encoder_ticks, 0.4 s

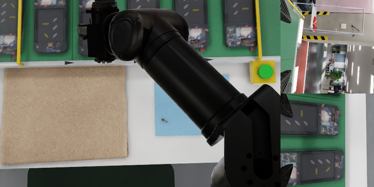R joints -80 -26 91 -65 -131 38 -53, 595 -127 77, 34 0 -94, -1 -100 0, 94. L joints 21 19 8 -112 25 -2 5, 497 362 165, 100 9 -4, 9 -99 8, 95. Camera 341 -201 840, 12 2 -99, -2 -100 -3
1141,1748,3082,1309,558,2484,1444,94,2291,2268,2134,778,2327,2020,2109,95

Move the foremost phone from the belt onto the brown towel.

1168,1785,3046,1311,561,2466,1398,95,2291,2268,2134,778,2327,2020,2109,95
